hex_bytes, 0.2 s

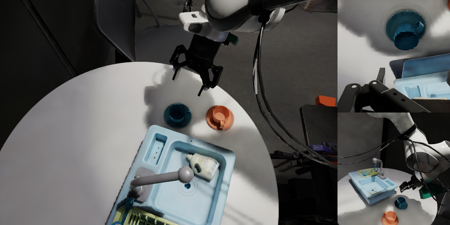R 56 563 366, -29 87 -39, 80 0 -60, 84. Camera 721, 0 89 45, 100 0 0

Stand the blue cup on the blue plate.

7F87FB7FC800800800000
